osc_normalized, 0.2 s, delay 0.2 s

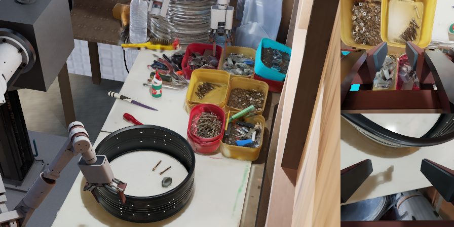R 389 -400 144, 26 1 -97, 97 -1 26, 78. L 595 381 202, 4 -20 -98, -99 -13 -1, 33. Camera 833 -1424 1559, -17 71 -68, 97 24 0

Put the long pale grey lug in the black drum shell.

[0.000, 0.000, 0.000, 0.000, 0.000, 0.000, -0.99, 0.063, 0.259, -0.167, 0.009, 0.002, 0.081, 0.18]
